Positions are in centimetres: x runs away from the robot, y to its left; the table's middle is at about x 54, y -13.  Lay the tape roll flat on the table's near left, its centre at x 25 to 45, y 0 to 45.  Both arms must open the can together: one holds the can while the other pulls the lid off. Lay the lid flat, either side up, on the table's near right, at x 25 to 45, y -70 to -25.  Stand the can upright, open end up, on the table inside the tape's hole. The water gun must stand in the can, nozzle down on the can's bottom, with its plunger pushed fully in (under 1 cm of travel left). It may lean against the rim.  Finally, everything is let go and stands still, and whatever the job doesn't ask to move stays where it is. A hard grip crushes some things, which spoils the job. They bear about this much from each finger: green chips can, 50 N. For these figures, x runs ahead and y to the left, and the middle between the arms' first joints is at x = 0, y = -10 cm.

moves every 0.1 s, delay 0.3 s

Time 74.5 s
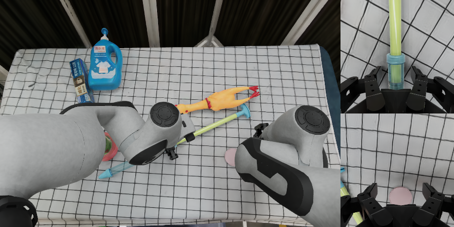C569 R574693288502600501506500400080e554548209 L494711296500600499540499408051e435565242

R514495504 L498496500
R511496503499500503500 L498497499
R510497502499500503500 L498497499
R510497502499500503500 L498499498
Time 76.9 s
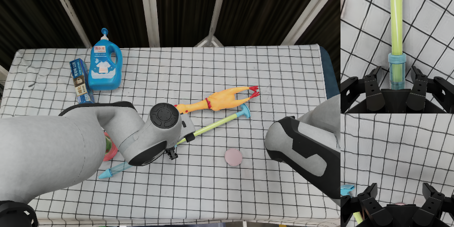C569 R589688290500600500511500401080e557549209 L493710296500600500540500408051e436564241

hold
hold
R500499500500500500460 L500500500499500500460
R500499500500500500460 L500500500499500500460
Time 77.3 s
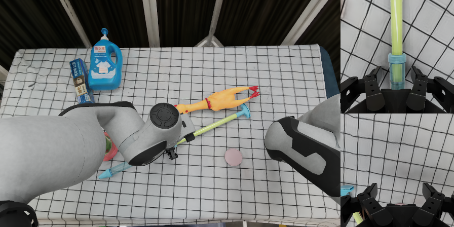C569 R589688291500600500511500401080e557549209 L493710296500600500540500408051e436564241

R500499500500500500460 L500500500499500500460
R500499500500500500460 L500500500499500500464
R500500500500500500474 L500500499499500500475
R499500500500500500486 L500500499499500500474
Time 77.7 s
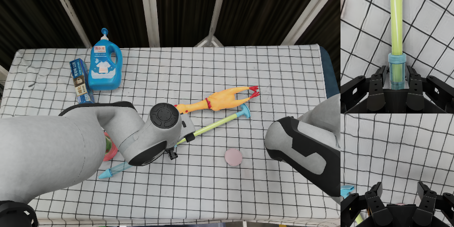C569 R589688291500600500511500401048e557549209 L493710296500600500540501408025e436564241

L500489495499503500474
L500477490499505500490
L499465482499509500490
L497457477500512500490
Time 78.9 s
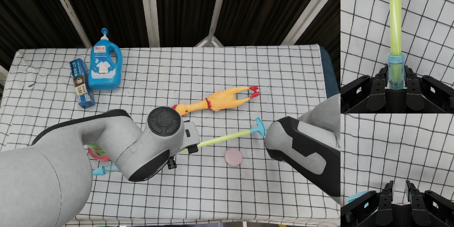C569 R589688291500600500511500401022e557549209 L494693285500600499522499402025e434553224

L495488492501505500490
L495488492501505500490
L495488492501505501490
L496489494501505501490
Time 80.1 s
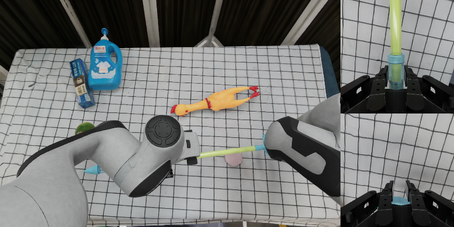C569 R589688291500600500511500401022e557549209 L494688280500600499512499401025e435550214

hold
hold
hold
hold
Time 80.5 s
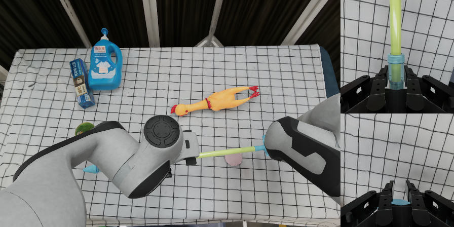C569 R589688291500600500511500401022e557549209 L493687280499600500511500401025e435549212

R492500499
R485500498
R471500496
R460499494
R452498493
R450495492
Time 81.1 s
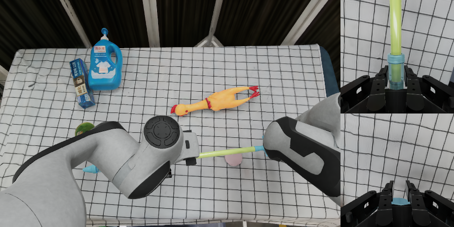C569 R587688291499600499511499401022e556549209 L493687280499600500511500401025e435549212

R450494491 L503500500
R450493490 L504500500
R450493490 L504500500
R451494490 L504500500
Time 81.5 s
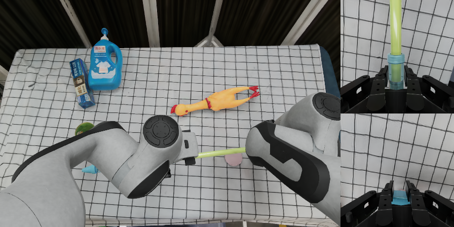C569 R573690290499600498511498401022e553548208 L492688280499600500511500401025e435549212

R451494490 L504500500
R451495490 L504500500
R451495490 L504500500
R454495491 L504500500
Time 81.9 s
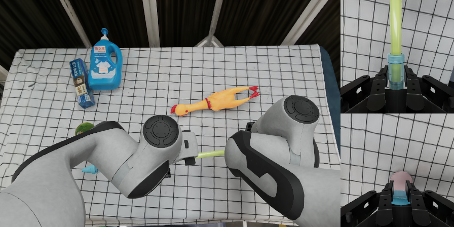C569 R558689288499600498511498401022e550547205 L492688280499600500511500401025e435549212

R466495493 L503500501
R472496494 L503500501
R476496495 L502500502
R478496496 L502500502
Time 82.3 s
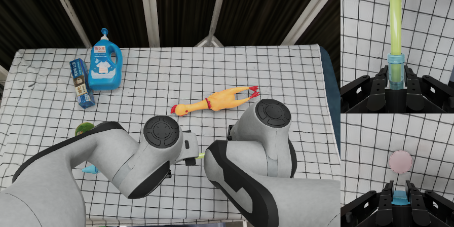C569 R544689286499600497512497401022e547547203 L492688279499600500511500401025e435549212

R479496496 L501500502
R483496496 L501500502
R485496496
R487496496
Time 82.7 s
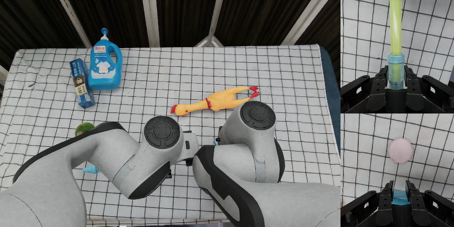C569 R538689286499600498511498401022e546547203 L493688279499600500511500401025e435549212

R488496496
R487496496
R487496495
R489496496
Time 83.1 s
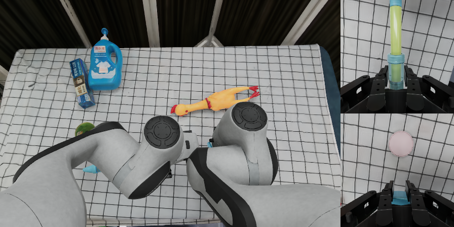C569 R535689285499600498511498401022e545547203 L493687280499600500511500401025e435549212

R492496496
R495496496
R497496496
R497496496
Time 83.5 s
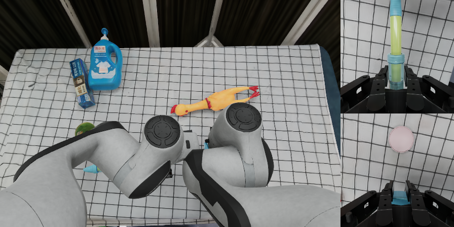C569 R532689285499600498511498401022e545547202 L493688280500600500511500401025e435549212

R498496496
R498497496
R499498496
R499499497
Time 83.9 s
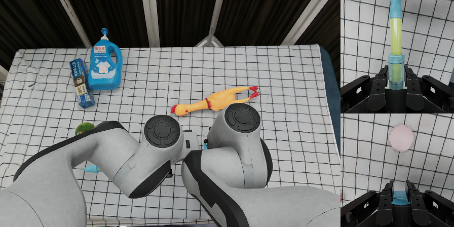C569 R532689285499600499511499401022e545547202 L493687280500600500511500401025e435549212

R499500497
R499501498
R499502498
R499502498
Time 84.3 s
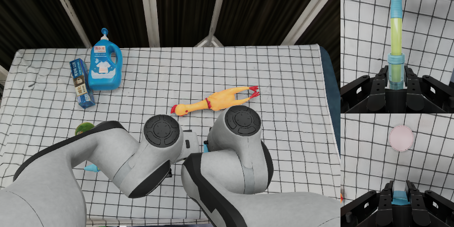C569 R532688285500600500511501401022e544546200 L493688280500600500510500401025e435549212

R499502499
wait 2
R506500500
R513499501
R526498502 L501487501500499497490
R538496505 L501474500500500494490
R543492507 L499460500501502493490
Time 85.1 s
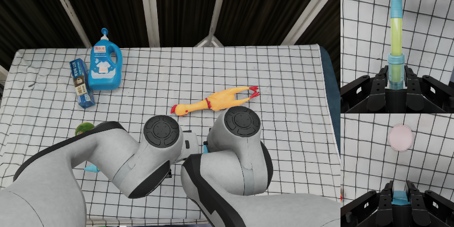C569 R532688284500600500511500401022e545546200 L493688280500600500511500401025e435549212

R544488509 L493450499503504494490
R542485510 L488445495504505495490
R532486510 L485458492503506499490
R536477511 L484451490503506496490
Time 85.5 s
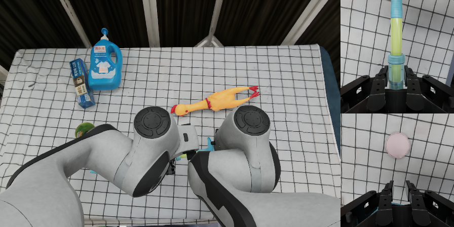C569 R539688284500600498510498400022e545546199 L497680282512599498515496401025e436548206

R543468512 L485444489502505493490
R552455514 L482435490501506489490
R557445516 L480427491502506487490
R546455514502498499500 L479431492502505488490
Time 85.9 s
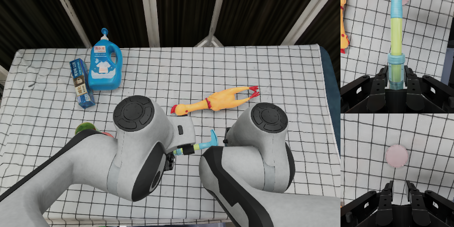C569 R546685284500600498510498400022e546546195 L497666283520598500513497401025e436546191

R533470512502498499500 L479440491502505489490
R522485509502498499500 L480449490502505489490
R517494507 L486469489501505493490
R517497507 L484471490500505493490
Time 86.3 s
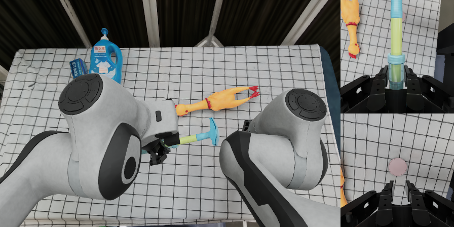C569 R556672286499600499509499400022e547545188 L492644284534594501512497401025e433547178

R517497507 L483470491500505491490
R516497507 L480463493500506489490
R513498507 L483471493501505492490
R508499505 L481469492501505491490
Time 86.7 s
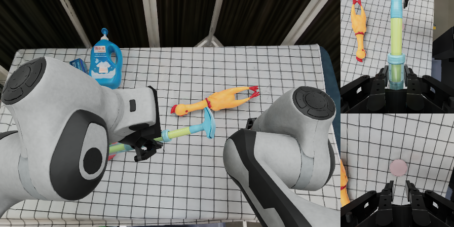C569 R557671286498600499510500401022e547545187 L489633285543590502510497401025e431548171

R503501504 L481468492501505490490
R500502502 L478463492501505488490
R499503501 L482473492501505491490
R499503501 L480472493501505490490
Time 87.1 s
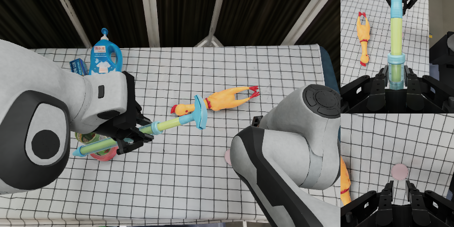C569 R560670287499600501511501401022e547545187 L483623286553585501508496400025e428548169

R499502501 L480471493501505488490
L476466494501505486490
L480474493501505490490
L478474494501505488490
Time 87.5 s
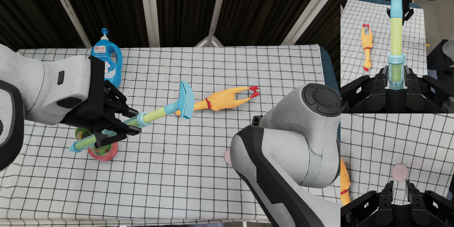C569 R560671288499600500511500401022e548545188 L478613288563578501507496400025e426548168

L477473495501505486490
L476474497501505485490
L470474500501505483490
L468474503501505481490
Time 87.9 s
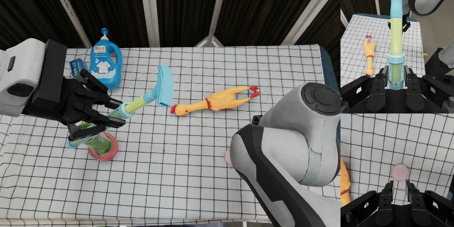C569 R560671288499600500511500401022e548545188 L471603289573568501505496400025e423548169

L474482502501505485490
L473484504501506484490
L472484505501506482490
L467485506501506479490
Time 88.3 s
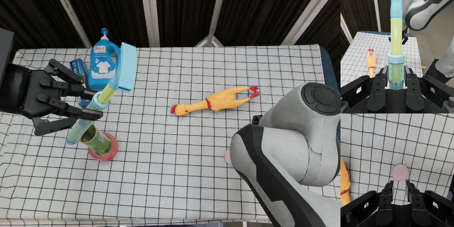C569 R560671288499600500511500401022e548545188 L461594290584554501504496400025e420548171

L461488508502506477490
L461494508502506477490
L465499507502506479490
L472501506501505482490
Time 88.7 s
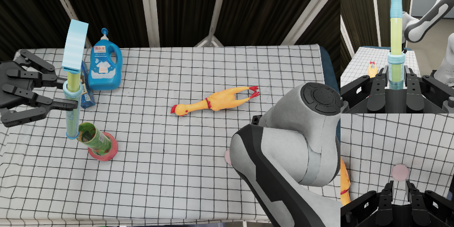C569 R560671288500600500511500401022e548545188 L452588293593536500501497400025e417546178

L483502503501505488490
L487501501502505490490
L489499498502505490490
L488499497502504490490
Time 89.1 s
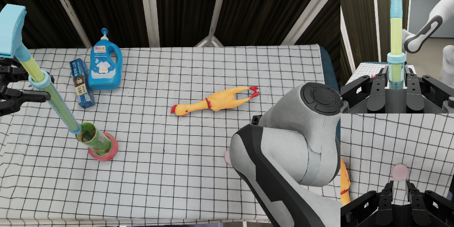C569 R560671288500600500511500401022e548545188 L442588296599517498499497400025e415546189

L488500496502504491490
L488501496502503492490
L489500496502504493490
L490500496501504493490
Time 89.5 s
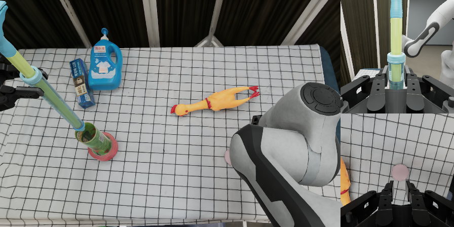C569 R560671288500600500511500401022e548545188 L439588298600509497497498400025e414546195

L491500496501504493490
L493500495501503494490
L496500495502503496490
L498499493502503497490
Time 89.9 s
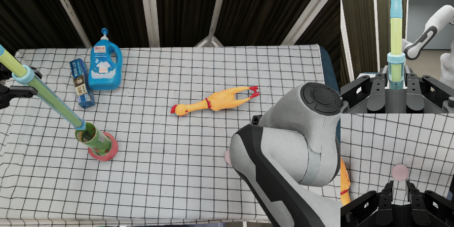C569 R560671288500600500511500401022e548545188 L436588298600504496496498400025e414546199

L499498492502503497490
L499497492502503497490
L499498492502503497490
L499499494501502498490
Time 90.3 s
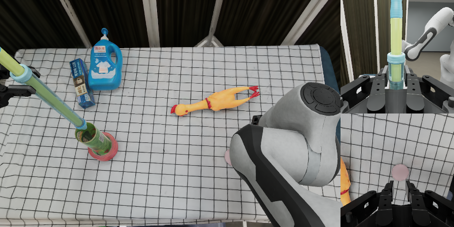C569 R560671288500600500511500401022e548545188 L435589299600502496496498400025e413547201

L499501497
hold
hold
hold
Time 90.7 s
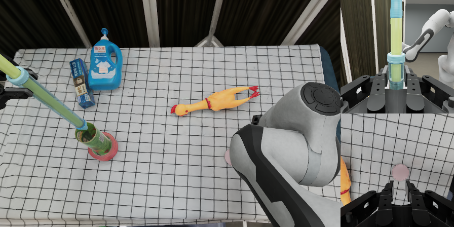C569 R560671288500600500511500401022e548545188 L435588297600500494494500400025e413547201

hold
hold
hold
hold
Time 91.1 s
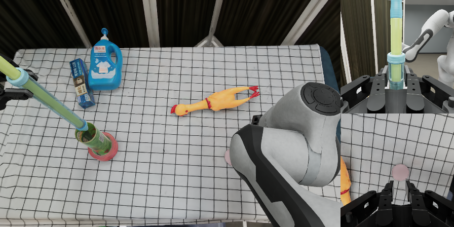C569 R560671288500600500511500401022e548545188 L435588297600500494494500400025e413547202

hold
L500505498
L499510497500500502490
L499523496
L500536496
L500548495
L501555494499500503490
L501557494499500504490
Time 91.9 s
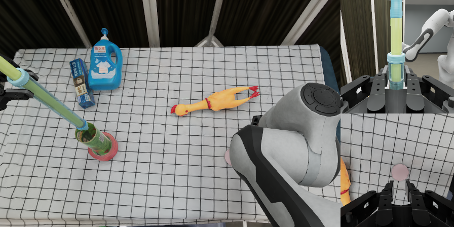C569 R560671288500600500511500401022e547545188 L434590298600500494494501400025e413547203

L501555494499500504490
L502553494500501505490
L503552493500501505490
L504553493500501505490
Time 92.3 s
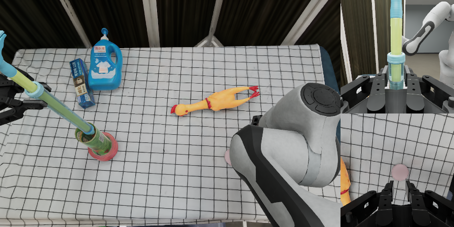C569 R560671288500600500511500401022e547545188 L434604298600499495495500400025e413548209

L505553492500501506490
L505553492499501506490
L505552491499502506490
L505549491500502506490
